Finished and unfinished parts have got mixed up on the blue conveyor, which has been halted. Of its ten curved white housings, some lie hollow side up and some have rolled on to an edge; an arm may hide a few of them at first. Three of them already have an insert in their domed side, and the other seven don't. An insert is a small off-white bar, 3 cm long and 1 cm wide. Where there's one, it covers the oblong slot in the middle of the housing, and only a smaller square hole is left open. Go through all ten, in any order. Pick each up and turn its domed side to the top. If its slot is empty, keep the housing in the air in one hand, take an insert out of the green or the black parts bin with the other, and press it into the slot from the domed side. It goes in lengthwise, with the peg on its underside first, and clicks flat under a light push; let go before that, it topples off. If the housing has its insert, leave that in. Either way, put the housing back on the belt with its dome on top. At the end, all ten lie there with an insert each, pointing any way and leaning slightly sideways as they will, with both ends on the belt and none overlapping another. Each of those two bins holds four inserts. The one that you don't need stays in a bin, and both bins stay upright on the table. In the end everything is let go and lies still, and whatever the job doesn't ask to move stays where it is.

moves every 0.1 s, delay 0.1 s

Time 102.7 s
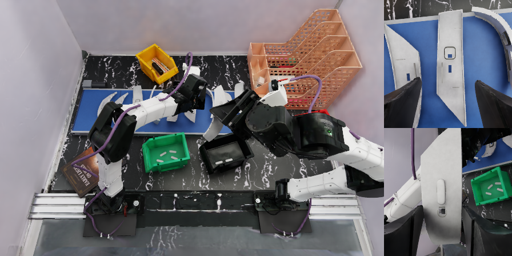C561 R525637338456540580563578496046 L507711401507566574599501490068

L505527501498504498500
L504525502498503499500
L502526501497503499500
L501521497496503500500
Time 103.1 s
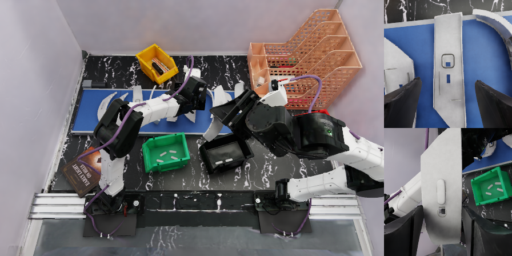C561 R525637338456540580563578496046 L508716404508565575599500489068

L501518495497503499500
L501517495497503499500
L501519495497503499500
L500523495496502500500
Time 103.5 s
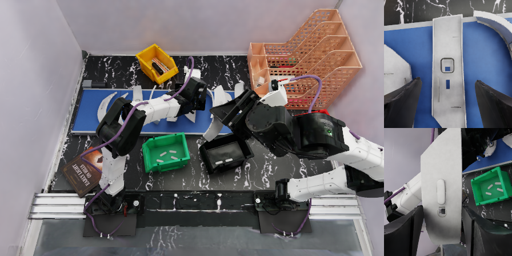C561 R525637338456540580563578496046 L508719406508565575599500489068

L500522493495502500500
L500520492496501500500
L500517492497500500500
L500514492
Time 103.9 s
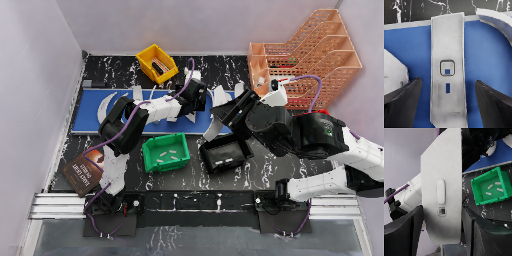C561 R525637338456540580563578496046 L508722407508565575599500489068

L499514492
L499513491
L498513491
L498513490
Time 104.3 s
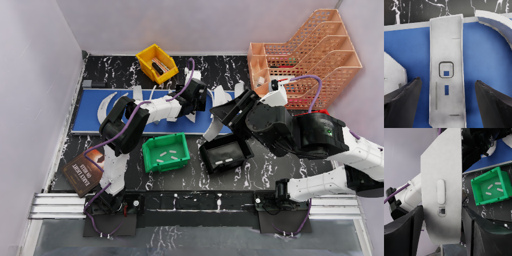C561 R525637338456540580563578496046 L508722407508565576599500489068

L498513490
L499511491
L501507494
L502503497
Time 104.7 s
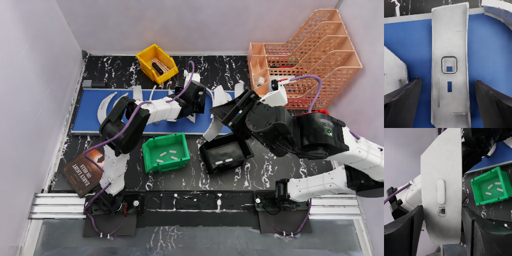C561 R525637338456540580563578496046 L507725406507566574599501489068

L502502498
L501502498
L501502498
L501501498
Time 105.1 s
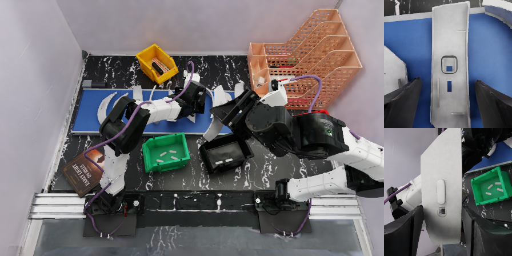C561 R525637338456540580563578496046 L507725406507567574600500490068

L501502498
L500501498
L500502499
hold
L500501498
L500501498
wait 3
L499501499500500501460
L499501499500500501460
L499501499500500500460
L498502499499500501460
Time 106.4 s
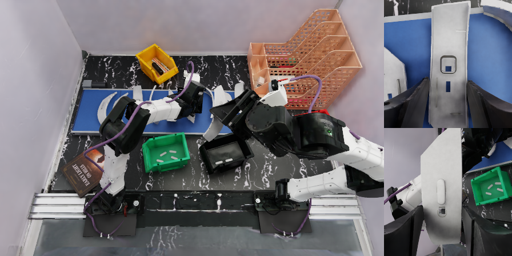C561 R525637338456540580563578496046 L508725406508566574599500490047

L498502499499500501460
L498502498499500501460
L499502498
L499502498
L499501499
L498501499
R498504502500500498490 L498496499
R497507504500500496490 L499491499
R492516511499501490490 L499478498499500499490
